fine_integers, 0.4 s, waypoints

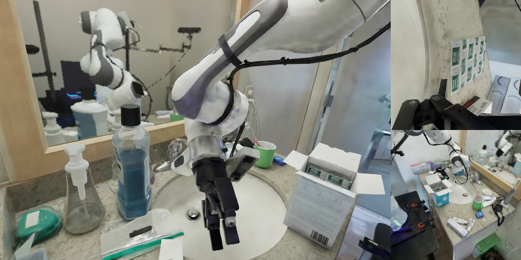R 410 242 57, -71 45 -55, -46 29 84, 88. Camera 285 466 366, 66 -67 -34, -70 -71 6
41011,24216,5713,11735,-21181,-11518,8800

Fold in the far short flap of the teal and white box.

40460,11712,18762,16499,-20329,-6579,8798
